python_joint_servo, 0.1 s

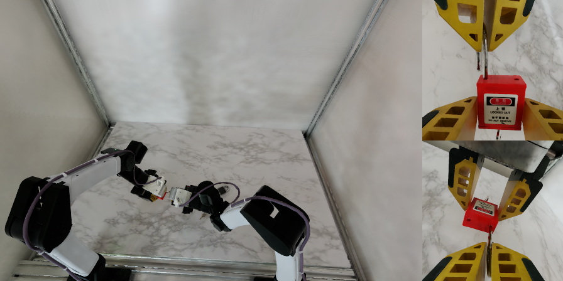R joints 51 111 43 51 -18 -36, 279 101 103, 36 89 -28, 85 -19 49, 4. L joints -11 95 64 -53 27 97, 284 162 96, -1 -47 -88, -94 32 -16, 38. Camera -86 -49 825, 67 2 -74, 5 -100 2
right.servo_j([0.883, 1.939, 0.757, 0.892, -0.321, -0.629])
right.gripper.move(0.004)
left.servo_j([-0.195, 1.662, 1.123, -0.921, 0.469, 1.688])
left.gripper.move(0.038)

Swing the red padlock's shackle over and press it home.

right.servo_j([0.874, 1.943, 0.760, 0.899, -0.338, 0.052])
right.gripper.move(0.000)
left.servo_j([-0.165, 1.711, 1.173, -0.936, 0.474, 1.741])
left.gripper.move(0.000)
